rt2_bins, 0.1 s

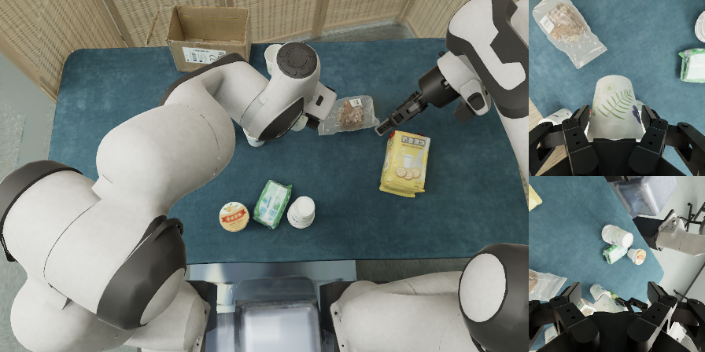R 382 -248 314, -25 59 -77, -59 53 60, 85. L 465 -49 203, 20 -3 -98, -88 44 -20, 66. Camera 17 15 1063, 31 0 -95, 0 -100 0

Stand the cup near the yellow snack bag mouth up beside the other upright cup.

0 125 122 132 118 121 135 1 130 127 125 140 122 120 58
